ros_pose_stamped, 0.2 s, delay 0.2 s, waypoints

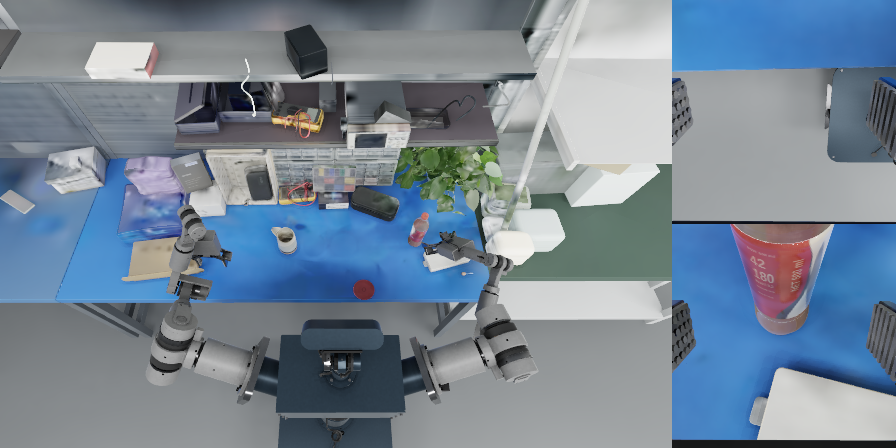R 525 -387 141, 61 34 -71, 50 -87 1, 81. L 368 441 251, -4 3 -100, -3 -100 -3, 81. Camera -175 22 1461, 51 -1 -86, 0 -100 1
right_pose: {position: {x: 0.5250, y: -0.3869, z: 0.1410}, orientation: {x: -0.894, y: -0.238, z: -0.367, w: 0.095}}
right_gripper: {position: 0.0806}
left_pose: {position: {x: 0.3677, y: 0.4413, z: 0.2514}, orientation: {x: -1.000, y: 0.012, z: 0.022, w: 0.014}}
left_gripper: {position: 0.0806}

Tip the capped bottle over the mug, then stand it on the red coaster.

right_pose: {position: {x: 0.5342, y: -0.3806, z: 0.1370}, orientation: {x: -0.876, y: -0.235, z: -0.407, w: 0.107}}
left_pose: {position: {x: 0.3677, y: 0.4412, z: 0.2516}, orientation: {x: -1.000, y: 0.013, z: 0.021, w: 0.013}}
